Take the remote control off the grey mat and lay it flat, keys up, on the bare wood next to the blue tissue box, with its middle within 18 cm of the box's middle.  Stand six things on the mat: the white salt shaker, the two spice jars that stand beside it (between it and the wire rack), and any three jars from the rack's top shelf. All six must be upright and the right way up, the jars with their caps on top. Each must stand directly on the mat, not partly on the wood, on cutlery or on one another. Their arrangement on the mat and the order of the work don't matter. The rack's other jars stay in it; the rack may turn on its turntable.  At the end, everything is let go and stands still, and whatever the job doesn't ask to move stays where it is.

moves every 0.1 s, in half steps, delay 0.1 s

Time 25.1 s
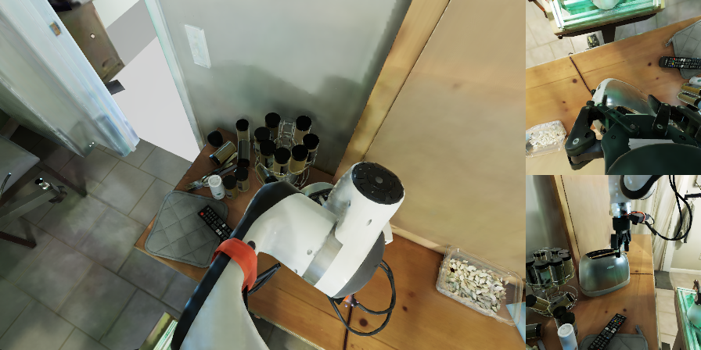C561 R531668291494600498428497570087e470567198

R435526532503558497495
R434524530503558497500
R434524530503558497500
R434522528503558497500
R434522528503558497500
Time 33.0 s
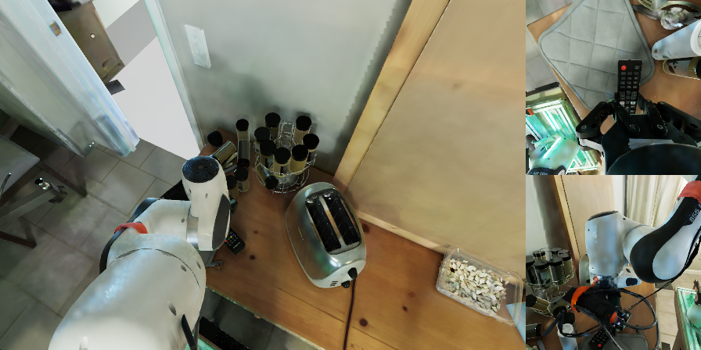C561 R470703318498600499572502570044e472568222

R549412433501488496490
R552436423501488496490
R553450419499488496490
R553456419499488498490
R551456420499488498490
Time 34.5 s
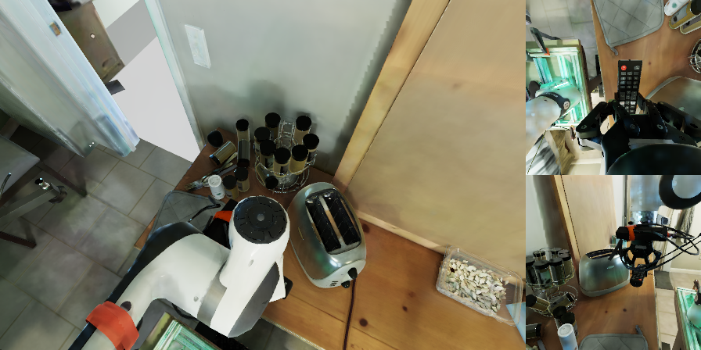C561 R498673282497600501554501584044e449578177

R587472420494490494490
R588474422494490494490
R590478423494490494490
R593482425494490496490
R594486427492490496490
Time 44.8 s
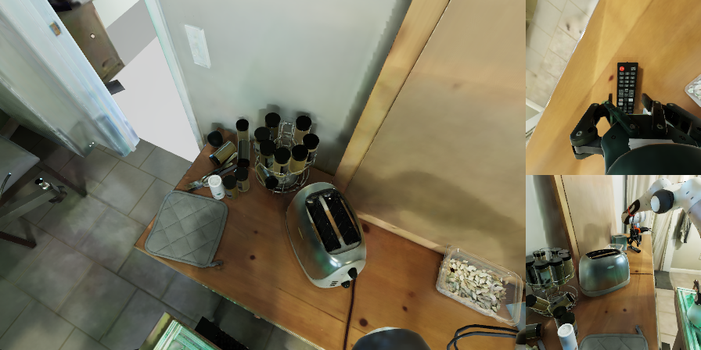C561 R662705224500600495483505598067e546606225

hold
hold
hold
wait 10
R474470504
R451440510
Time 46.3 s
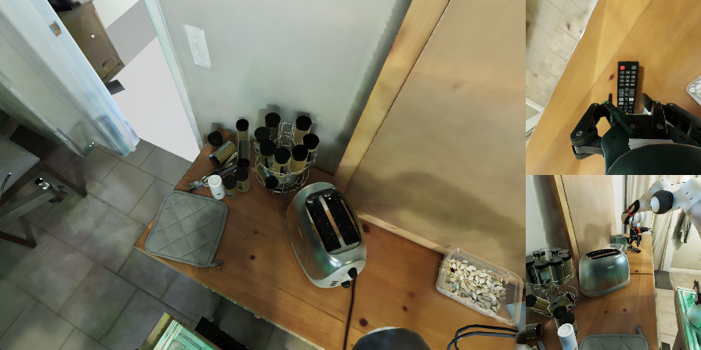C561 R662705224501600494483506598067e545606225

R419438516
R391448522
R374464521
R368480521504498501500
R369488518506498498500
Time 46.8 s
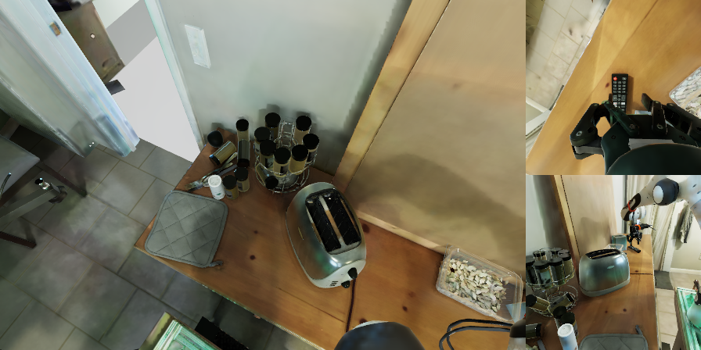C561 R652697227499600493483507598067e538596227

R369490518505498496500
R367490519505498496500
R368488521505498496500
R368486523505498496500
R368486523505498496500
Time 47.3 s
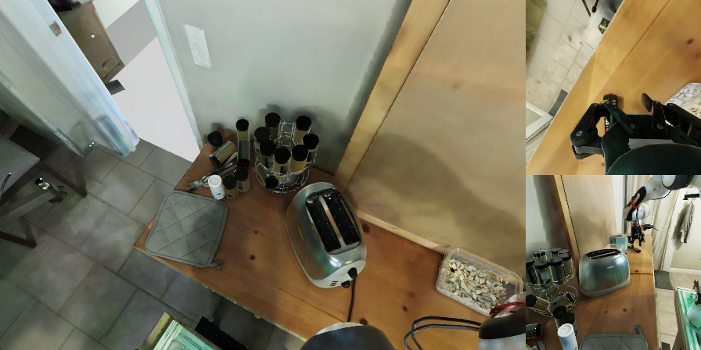C561 R634695230498600493483506598067e525584226

R368486523504498494500
R370488522506498494500
R370488522506496494500
R368490523507496496500
R371488524507496496500
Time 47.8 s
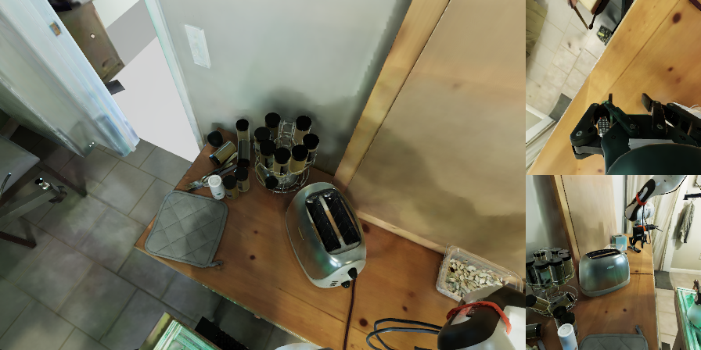C561 R616693234498600493483506598067e511575221

R372490526507496496500
R372490526506496494500
R372490528506496494500
R370490529508496493500
R371490530508496493500
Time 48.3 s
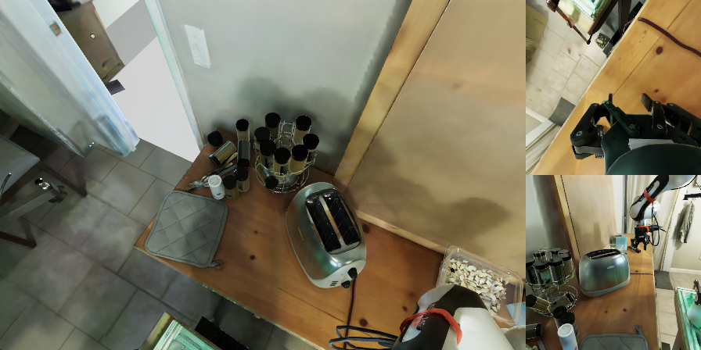C561 R598691237498600493483507598067e498569213

R373490530508496493500
R373490530508496493500
R373492530506496494500
R375492529506496494500
R373494530506496494500
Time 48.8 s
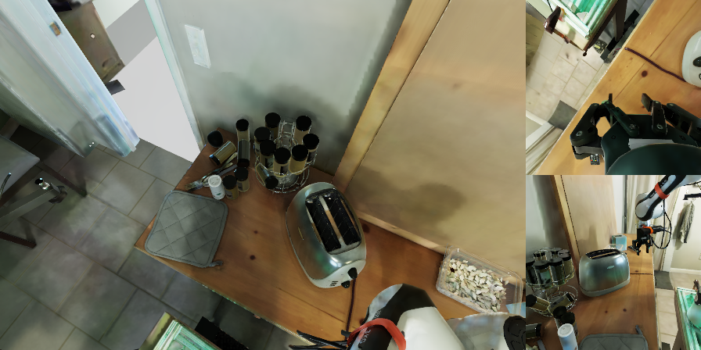C561 R580689242498600494483506598067e485567204

R372494528507494496500
R372494526505494496500
R371494524505494496500
R373494523503496497500
R373496523503496497500
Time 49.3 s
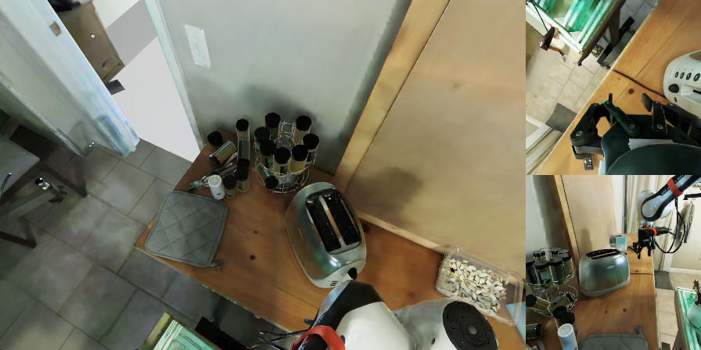C561 R562687248499600496483504598067e472568195

R374498525503496497500
R374500527505496496500
R375500529506496498500
R376502533506498500500
R379504534506498500500
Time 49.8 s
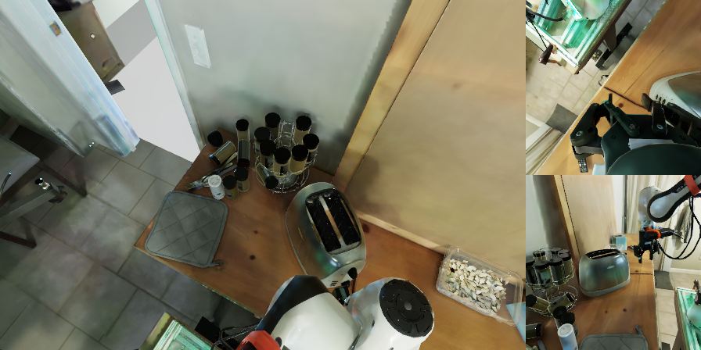C561 R545686254500600495481505598067e461571187

R381506535506498500500
R384510539
R387512540
R392512542
R399512546
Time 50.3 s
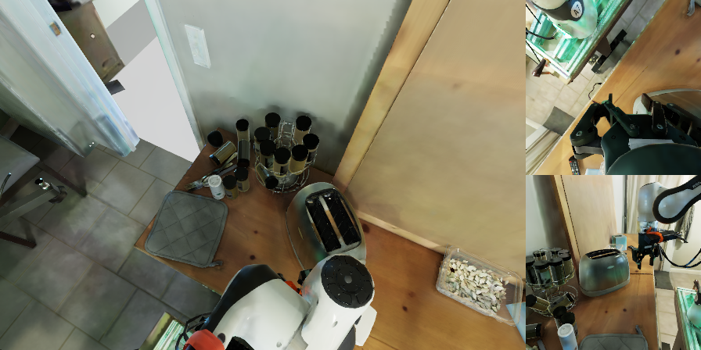C561 R527684263501600496481504598067e456575180

R405512549
R410514551
R417512555
R424512563
R430512570
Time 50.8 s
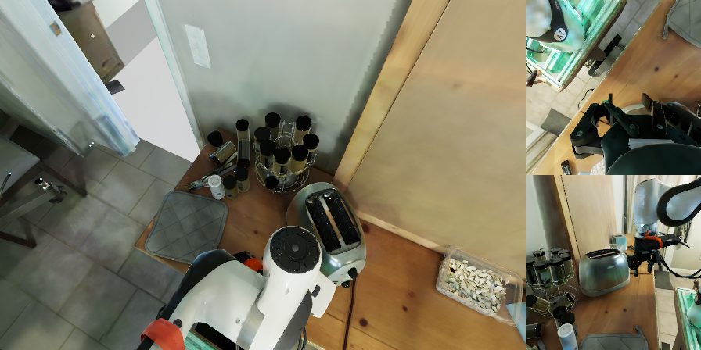C561 R512684274501600497480503598067e457575178

R436512578
R437514582
R440516585503500503500
R442516587
R443516589
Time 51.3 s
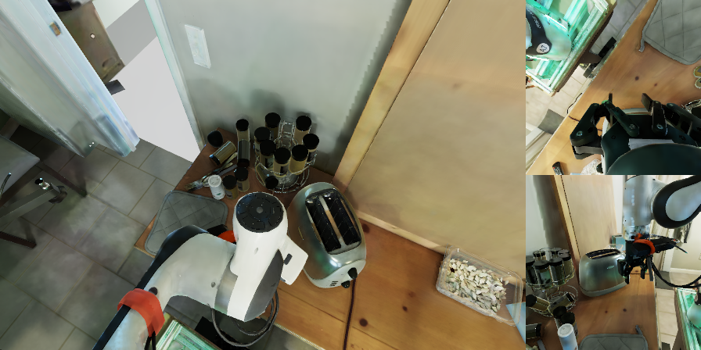C561 R500683288502600498480503598067e461571186

R445516588
R446516592
R446514592
R449514593
R449514593
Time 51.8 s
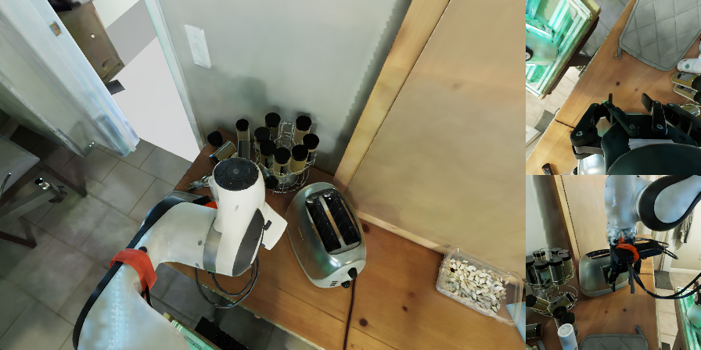C561 R492682304502600498480502598067e466568199

R451514592
R453514592503498501500
R455514593
R455512593
R455512593
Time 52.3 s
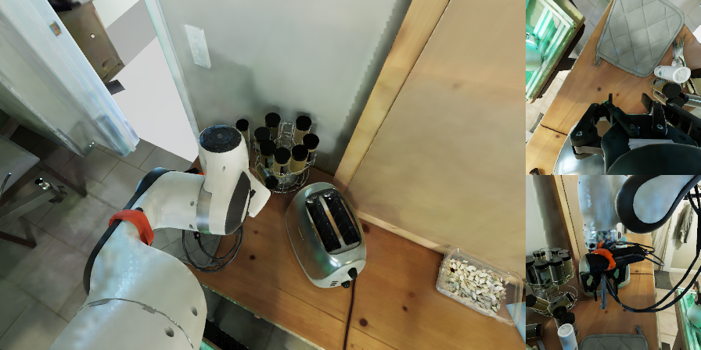C561 R483682320500600499480501598067e471567213

R455512593
R455512591
R454512589
R464512563
R465514552
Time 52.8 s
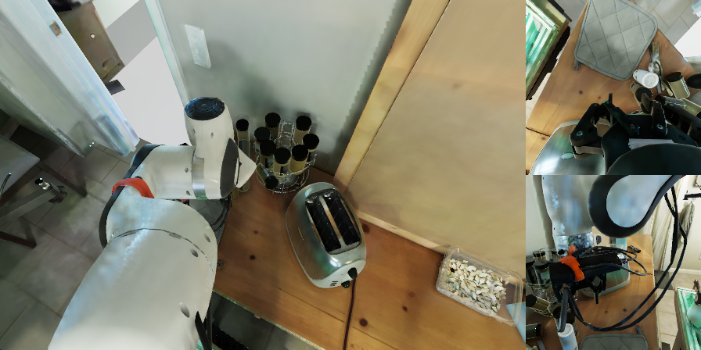C561 R476682338500600500480500598067e476569227

R466514543
R465512539
R465512533
R467512528
R471512520
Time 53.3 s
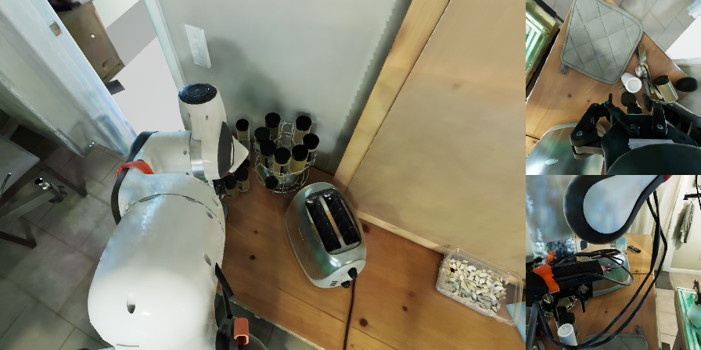C561 R471683347500600500481500598067e480571236

R477510512
R479510507
R478512503
R477512501
R475514502
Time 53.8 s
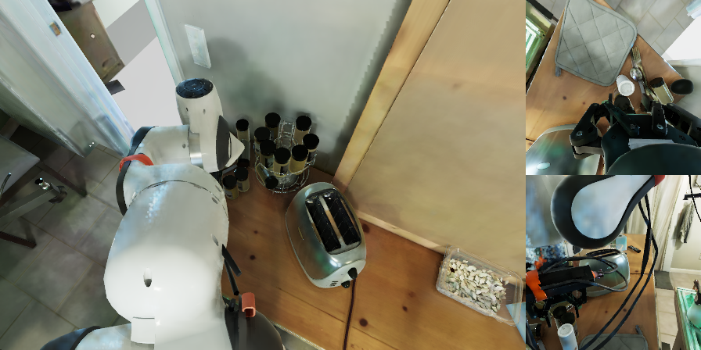C561 R469685351500600500481500598067e481573240

R477512499
R480510496
R485506494
R487504492
R489504491
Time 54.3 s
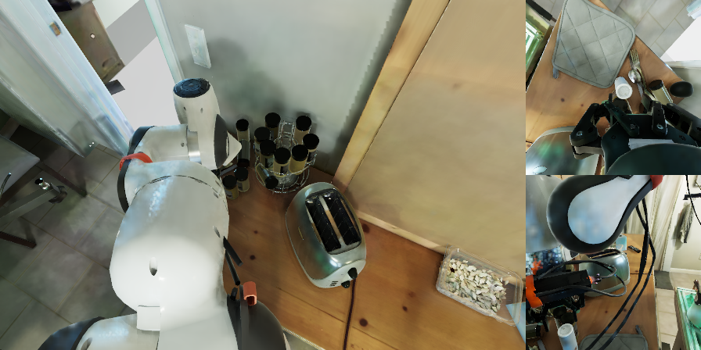C561 R467686352500600500481500598067e481574242

R489504491
R493504492
R497502492
R502502493
R503502495
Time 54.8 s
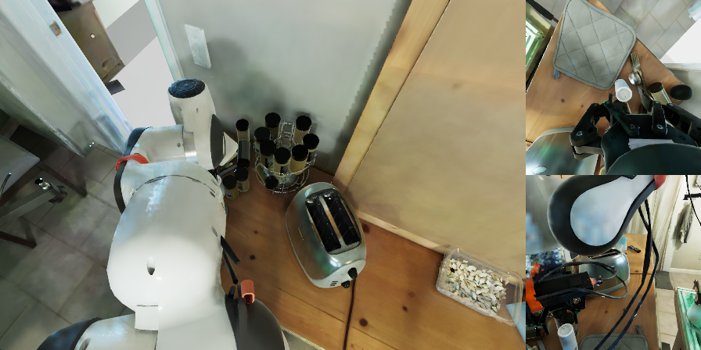C561 R465686351500600499479501598067e481574242

R503502495
R503500497
R503500497
hold
hold
R502498499
R503496501
R503496501
R503496501
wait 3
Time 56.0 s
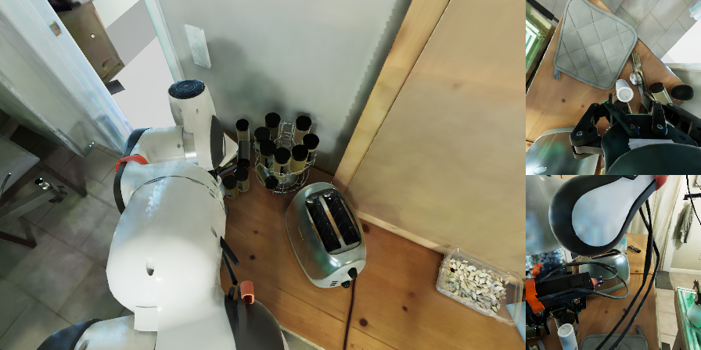C561 R465686351500600499479501598067e481574242

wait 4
R499512498503498501500
R497522497
R499522496
R499524498
R498522501
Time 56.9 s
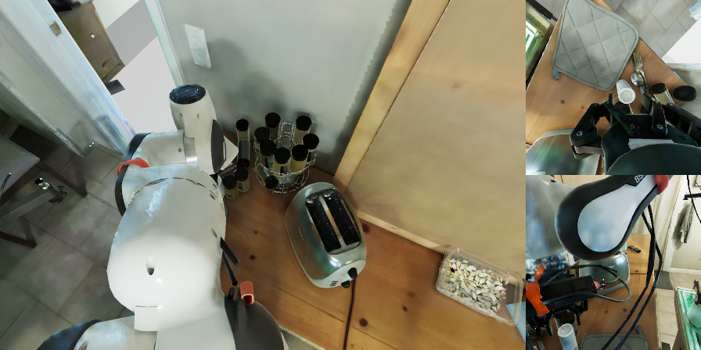C561 R465689350500600500479500598067e481574242

R499522503
R497522505
R498522507
R497524509
R497528509
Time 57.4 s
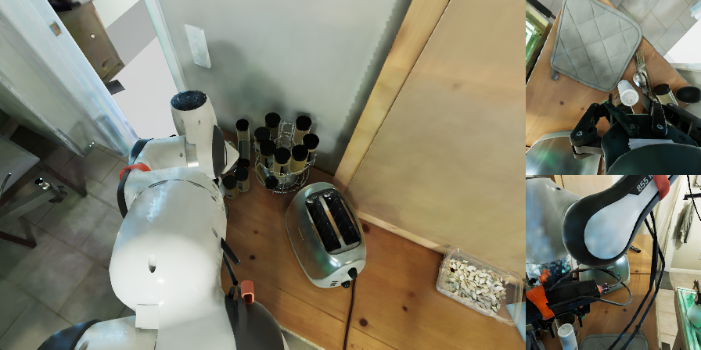C561 R466691349501600500479500598067e481574242

R495524510
R495520510
R495514510
R495510510
R495508510501500502460
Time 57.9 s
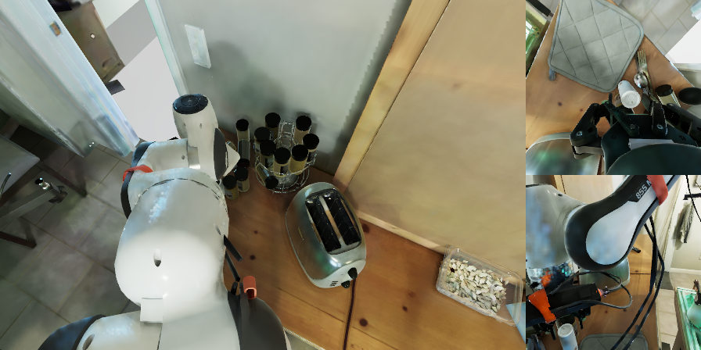C561 R466693349500600500479500598067e481574243

R495506510500500500460
R496502508500500500460
R496500508500502500460
R497498505498502501460
R499498503498500501460
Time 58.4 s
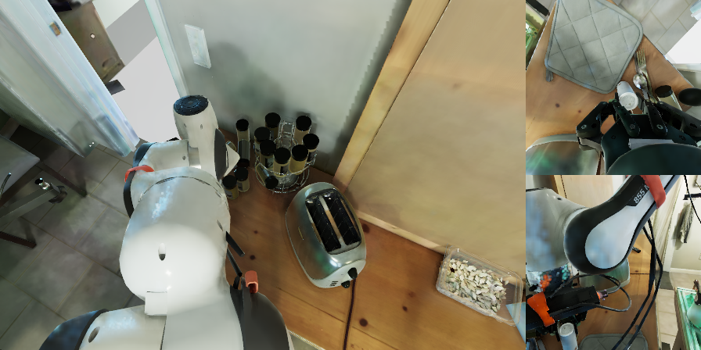C561 R466695350500600500479500598042e481575244

R499498503498500501460
R500498500498500501460
hold
R501498496
R501498496
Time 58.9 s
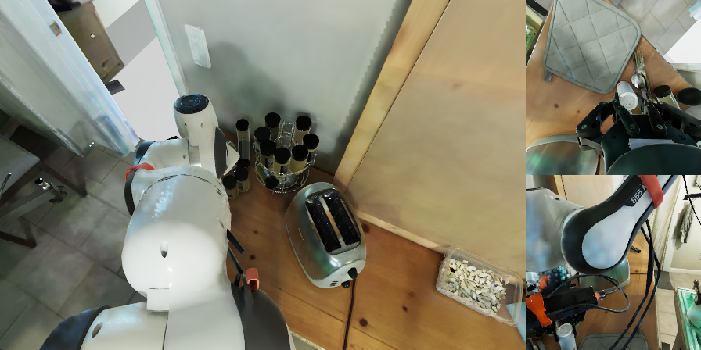C561 R465695351500600501479499598042e482575245

R501498496
R501498496
R499498496
hold
hold
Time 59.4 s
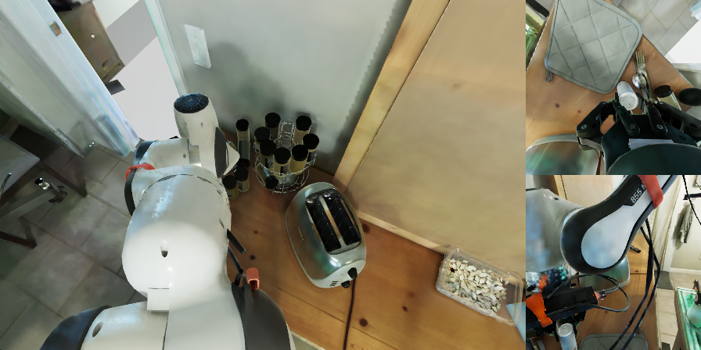C561 R465695350500600500479500598042e481575245

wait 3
R496478499
R491460499
R486436490
R479418482
R477430451503496501490
R477448425503494501490
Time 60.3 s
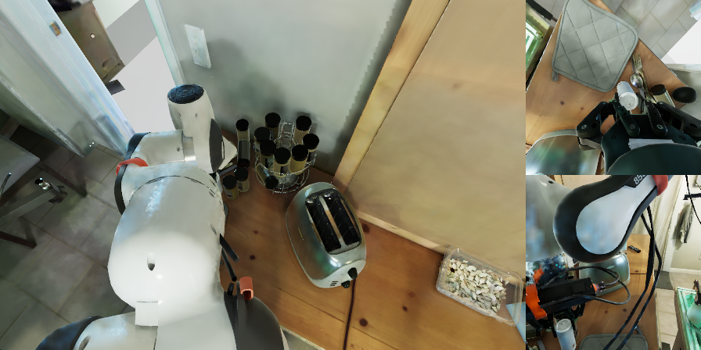C561 R464687350500600499480501598042e480574242

R482472401501490502490
R487490386500490500490
R488498382502488499490
R486500382504488499490
R473500389506490498490
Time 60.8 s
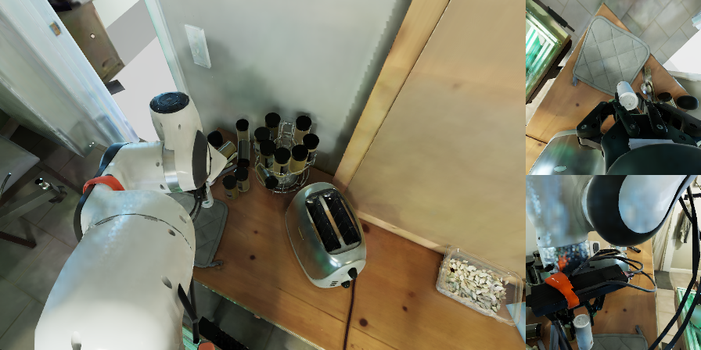C561 R459682336499600497475502597042e474569229

R466502398506490498490
R451504411508490499490
R443506424508490499490
R436506441508490499490
R430508454508490499490
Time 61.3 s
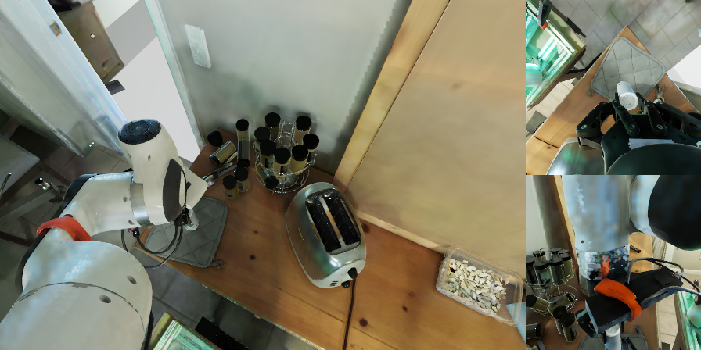C561 R448682319500600496469504595042e468567215

R425510466508492499490
R422512473509494501490
R424516481509496501490
R434518486507498502490
R446520489507500502490
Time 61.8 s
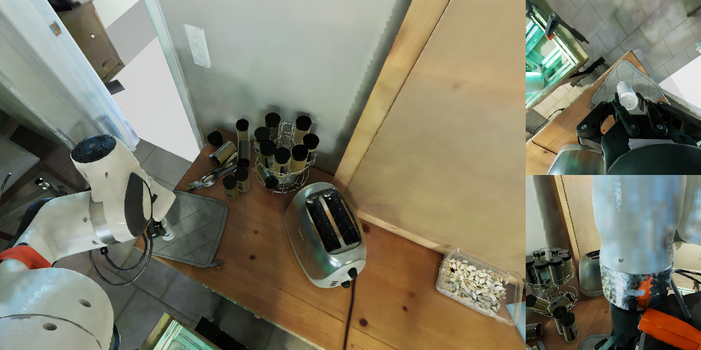C561 R432683313501600497461503592042e466567211

R467518496
R484528501505504503490
R493536504505504503490
R497542505505504503490
R499542504
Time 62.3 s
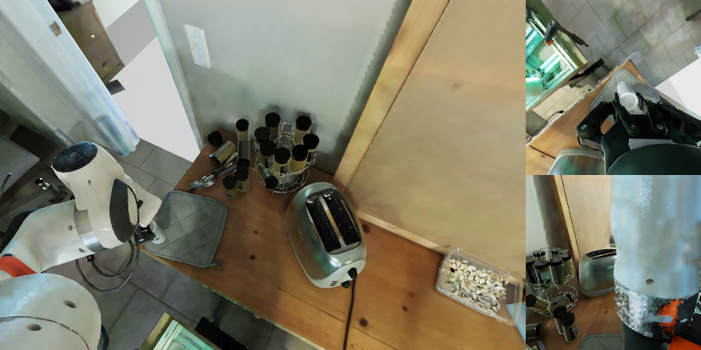C561 R426685311500600498460502592042e465567211

R502538506
R503534508
R504532507
R507532508
R509528508506502498490
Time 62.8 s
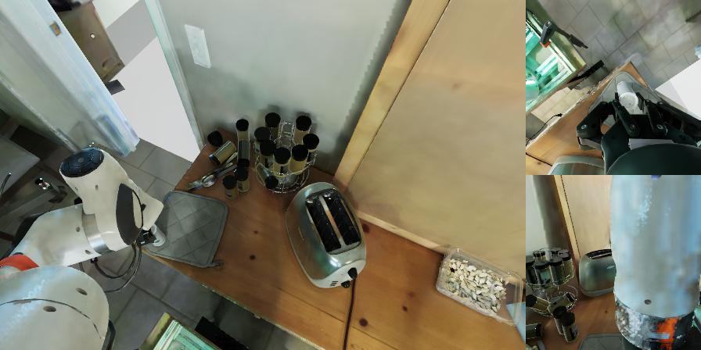C561 R425689311499600498461502592042e466568214

R511522507506502498490
R511518507506502498490
R511514509506502498490
R511514509508502497490
R511512509508502497490
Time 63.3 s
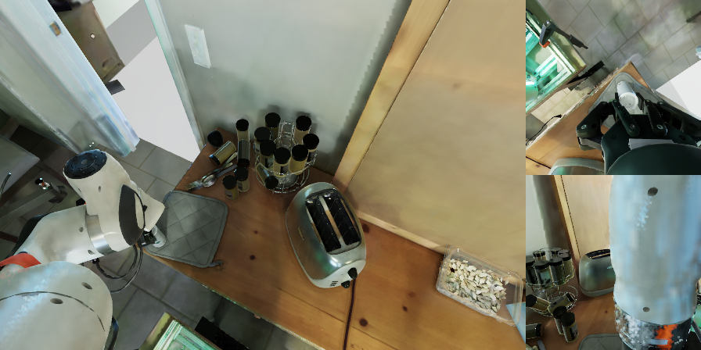C561 R425691311499600497461502592042e466568216

R510512505505502496490
R509508503
R505504503
hold
hold
